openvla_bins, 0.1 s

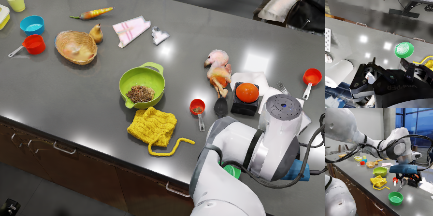R 316 155 942, 20 46 86, -97 -3 24, 89. Camera 1091, 0 -56 -83

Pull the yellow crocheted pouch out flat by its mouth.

122 125 130 129 128 128 255
